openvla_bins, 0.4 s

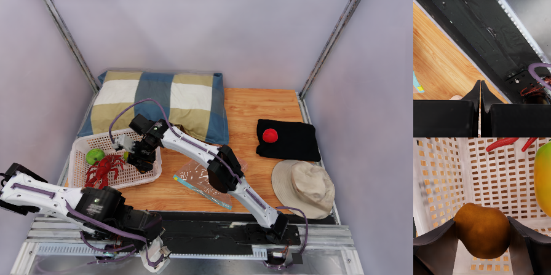R -260 113 894, -62 58 53, -14 -74 66, 55. L -158 280 670, 35 59 73, -68 69 -23, 0. Camera 919, 2 -54 -84

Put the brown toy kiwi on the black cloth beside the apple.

125 122 122 131 122 130 38 128 128 128 128 128 128 0
